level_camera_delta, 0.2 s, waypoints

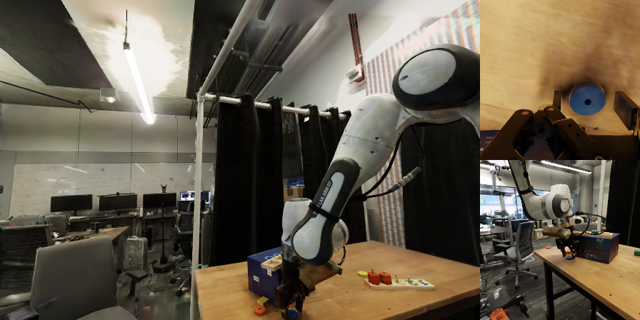R 140 375 648, -9 99 14, -84 0 -54, 54. Camera 389, 1 -15 99, 100 5 0

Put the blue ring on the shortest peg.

R501500500500500500501
